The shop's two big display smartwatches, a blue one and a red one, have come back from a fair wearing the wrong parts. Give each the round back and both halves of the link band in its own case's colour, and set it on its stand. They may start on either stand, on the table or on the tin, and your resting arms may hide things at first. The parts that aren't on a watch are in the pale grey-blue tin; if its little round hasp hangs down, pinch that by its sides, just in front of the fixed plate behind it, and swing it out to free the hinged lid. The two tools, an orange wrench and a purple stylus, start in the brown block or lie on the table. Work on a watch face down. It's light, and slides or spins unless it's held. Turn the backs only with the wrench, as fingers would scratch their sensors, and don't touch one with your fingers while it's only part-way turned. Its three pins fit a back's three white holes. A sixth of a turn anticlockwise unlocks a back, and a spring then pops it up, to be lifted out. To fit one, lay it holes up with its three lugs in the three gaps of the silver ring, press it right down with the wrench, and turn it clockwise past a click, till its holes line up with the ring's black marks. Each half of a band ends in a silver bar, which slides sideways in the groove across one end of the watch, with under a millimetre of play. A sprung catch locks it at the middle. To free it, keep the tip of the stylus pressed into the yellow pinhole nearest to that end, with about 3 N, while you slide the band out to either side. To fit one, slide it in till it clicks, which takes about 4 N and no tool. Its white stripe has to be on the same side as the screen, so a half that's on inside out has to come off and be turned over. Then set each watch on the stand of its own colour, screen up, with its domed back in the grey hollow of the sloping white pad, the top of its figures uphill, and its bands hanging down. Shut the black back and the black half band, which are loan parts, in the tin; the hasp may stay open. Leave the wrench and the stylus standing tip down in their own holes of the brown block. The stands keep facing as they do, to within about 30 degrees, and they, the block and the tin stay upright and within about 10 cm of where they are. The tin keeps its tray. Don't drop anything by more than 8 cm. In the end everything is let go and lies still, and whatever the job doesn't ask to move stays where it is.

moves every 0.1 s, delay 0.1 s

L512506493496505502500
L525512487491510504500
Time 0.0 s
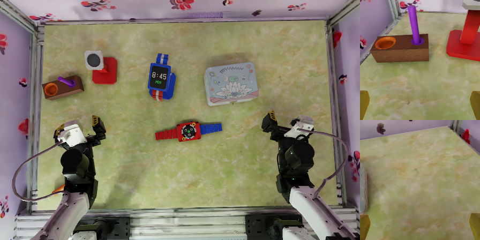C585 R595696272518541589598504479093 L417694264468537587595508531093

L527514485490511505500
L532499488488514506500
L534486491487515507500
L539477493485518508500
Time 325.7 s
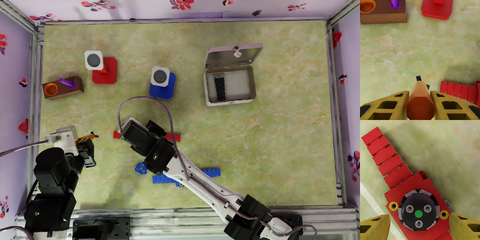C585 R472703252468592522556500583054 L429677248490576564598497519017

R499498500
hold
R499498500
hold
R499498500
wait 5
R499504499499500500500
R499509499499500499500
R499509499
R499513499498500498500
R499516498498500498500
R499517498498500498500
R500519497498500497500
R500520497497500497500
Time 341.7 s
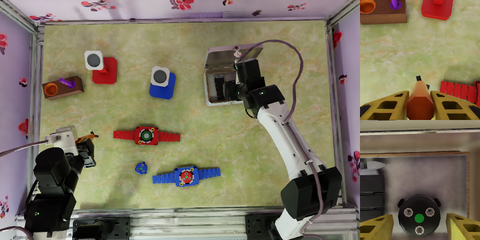C585 R554704297497593537599499510048 L429677248490576564598497519017

R500464500507499502500
R500476498504499501500
R500482498503499501500
R501482498503499501500
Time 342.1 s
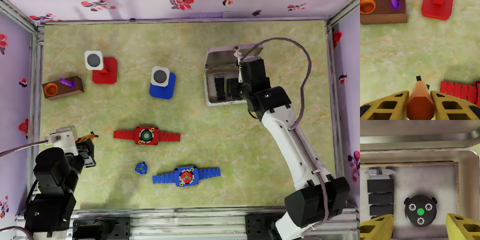C585 R553698297495591541599500510048 L429677248490576564598497519018

R500482498503499501500
R500482498503500501500
R500484500503500501500
R500490500
hold
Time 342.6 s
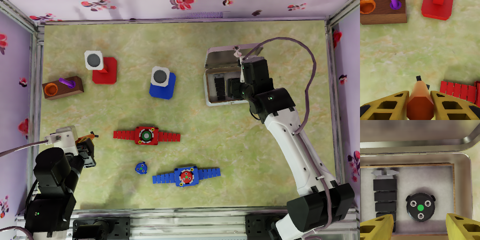C585 R554693297495590544599501510048 L429677248490576564598497519018

R500503500
R501504500
R500503500
R500503500
R500503500
R500503500
R500503500
R500503500
R500503500
R496494494500497500507 L514501496500508500490
R492484487501494501507 L527502491500517501490
R483481482504487503500 L535502486500524502490
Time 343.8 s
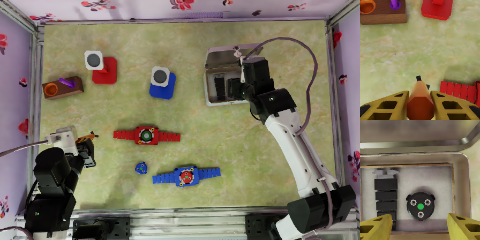C585 R554693296495590543599501510052 L430677248491576565598497517017

R474477480507480505500 L538506482499528503490
R471480475510475506500 L536512479496529503490
R469486473513473507500 L534517478494529504490
R474489480512478506500 L527517481494523503490
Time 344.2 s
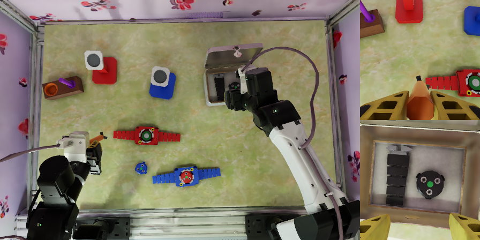C585 R551692286486590541597504524054 L439673246505573569600500494017

R475489482514477507500 L527516480495523503490
R473487483516476509500 L529515478495524503490
R476487485514479508500 L525515480495521502490
R475486483515478508500 L527515479495522502490
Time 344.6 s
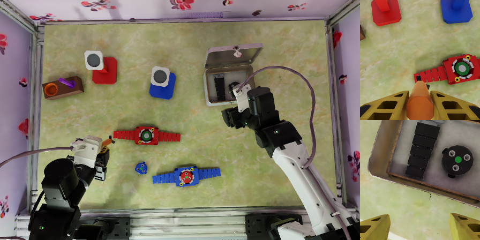C585 R548696275474588540590508542054 L446674243516573566596503474017

R472485482517476509500 L528516478495524502490
R476487484514480508500 L524515480495521502490
R474487481514478508500 L526514479495523502490
R473487480516476509500 L528514478495524502490
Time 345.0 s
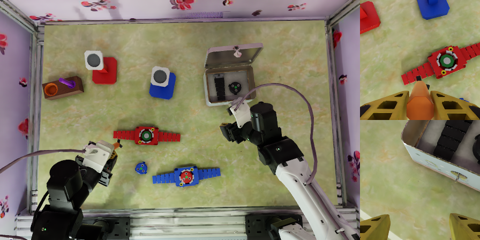C585 R545697265462584539581511557054 L452674241526574562590505457017

R476488483514479508500 L525513480495521502490
R475488479514477508500 L526512480496522502490
R474488478515475509500 L528511479496524502490
R477488481514479508500 L524510482496521501490
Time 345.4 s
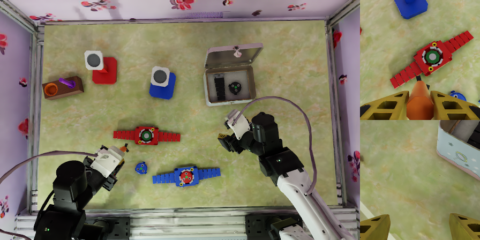C585 R542699257451579536569511571054 L458675237534575556580507441017

R476489477514477509500 L526510481495523501490
R475489475515475510500 L527508481495524502490
R478489480513479509500 L524506484496521501490
R476490476513477509500 L526503483497522501490
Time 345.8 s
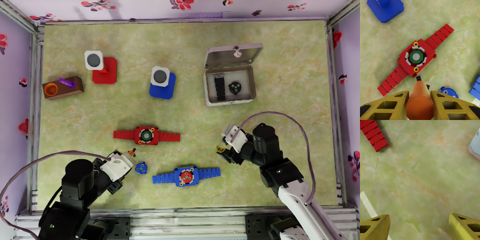C585 R539701247440575530555511583054 L465677234543577547567508426017

R475490474514475510500 L527503481497524501490
R478490478513479509500 L524504483496521501490
R478491474513477509500 L525504482496522501490
R477491472514475510500 L527504480496524502490
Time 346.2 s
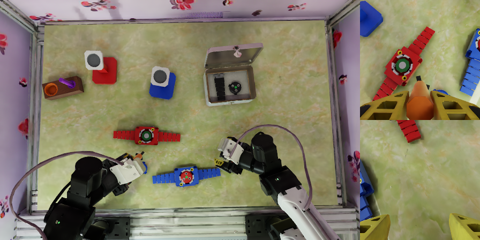C585 R536702238432570522539509592054 L471676232549578539552510415017

R475493463515472511500 L532504477496528502490
R475495459514470512500 L533504475496530502490
R475495459515470512500 L531505475496530502490
R475494461515470513500 L531505474495531502490
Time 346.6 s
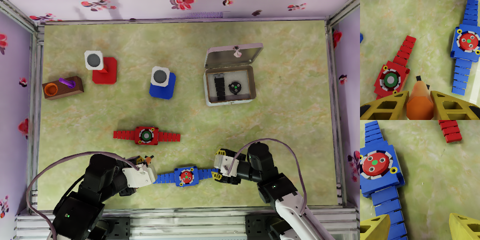C585 R532705226424564509517505598054 L479676228554579527531512406017

R471497476513476512500 L531505473495531503490
R467500492511482510500 L530505472495531503490
R475503496509488508500 L529505470495531503490
R486504493507492507500 L528506470494530503490
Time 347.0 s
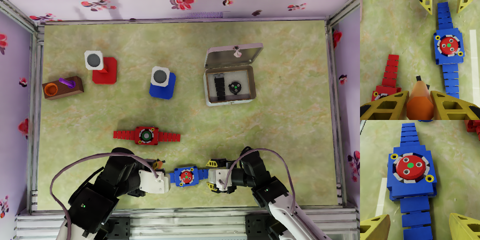C585 R527708217420559498496499600054 L489676225557581512502513401017

R492497495507495507500 L527507470493530503490
R493496496505495505500 L526507469493530504490
R492493499504495505500 L525506469493530504490
R491492499504495505500 L524506468493530504490
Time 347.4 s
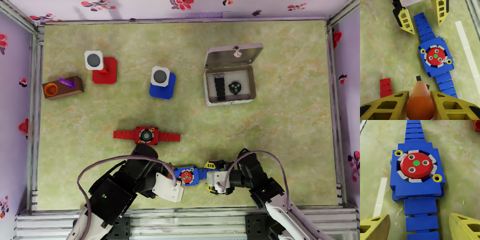C585 R526710216419558498495496600054 L499676221555583498475514404017

R492493499503496505500 L514506472492522503490
R492493499503496505500 L511507473492520504490
R493494499502496504500 L509507474491519505490
R496497498501497502500 L513506475491519504490
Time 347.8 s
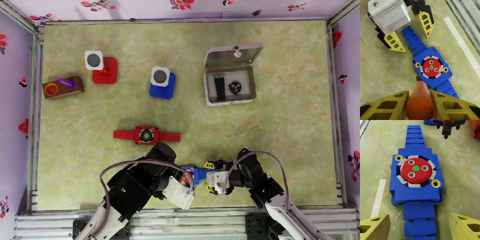C585 R525708216417556498493494600054 L506676218552585487455515412018

R498499499 L509507477491515504490
L503510478491511504490
L500512480490508504490
L500514481490507504490
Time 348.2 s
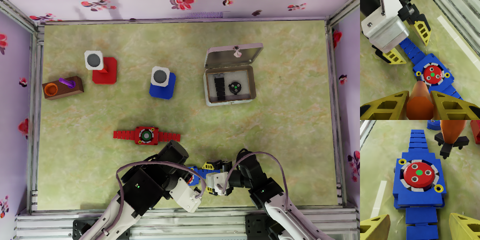C585 R524708215416554496491493599054 L510677217549585482444515418018

R499499502 L501515482490507504490
R499499502 L502515482491507503490
R499499502 L502513483491506503490
L501510484492505503490
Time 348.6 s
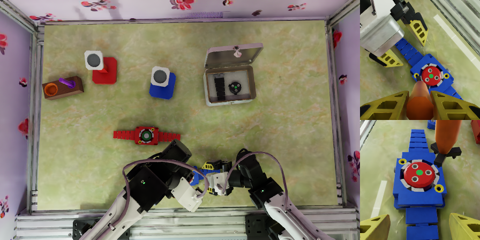C585 R524708215416554496491493599054 L511679217547586479441513420018

L500509484492504502490
L500507485492504502490
L500507485492504502490
L500507485492503502490
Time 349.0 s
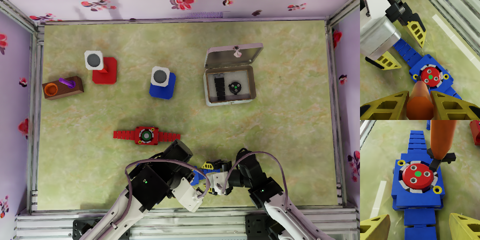C585 R524708216416554496491493599054 L511680216546586479440512421018

L500507485492503502490
L499505486492503502490
L497503489494502502490
L497502492496501502490
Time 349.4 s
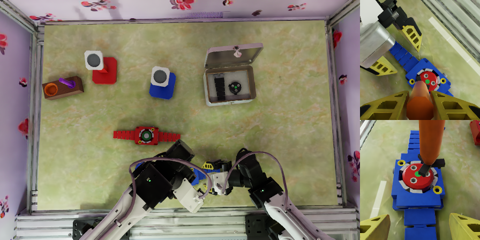C585 R524708216416554496491493599054 L512682214545585474438509422018

L498500496
L499500498
hold
hold
